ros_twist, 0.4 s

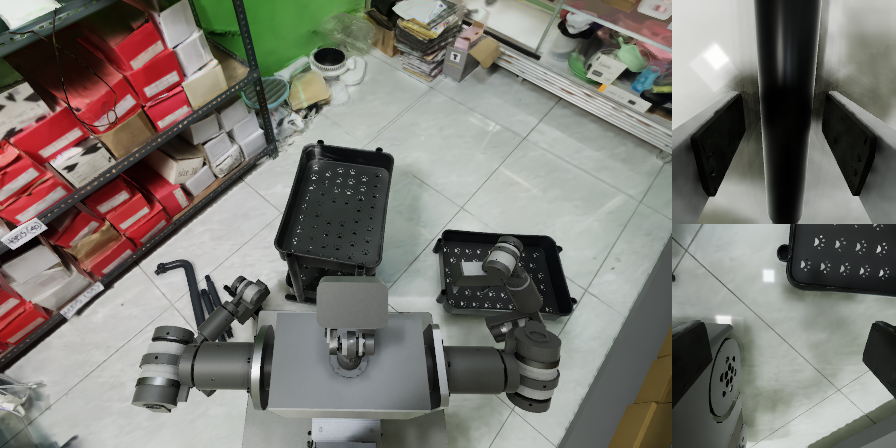R 298 -400 328, 1 2 -100, 4 -100 -2, 86. L 304 350 23, 1 0 -100, 82 -57 0, 45. Camera -131 18 1430, 52 1 -86, 2 -100 0

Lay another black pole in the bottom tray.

right_twist: {linear: {x: 0.000, y: 0.000, z: 0.000}, angular: {x: 0.00, y: 0.00, z: 0.00}}
right_gripper: {position: 0.086}
left_twist: {linear: {x: -0.004, y: 0.005, z: -0.021}, angular: {x: 0.01, y: 0.02, z: 0.01}}
left_gripper: {position: 0.045}
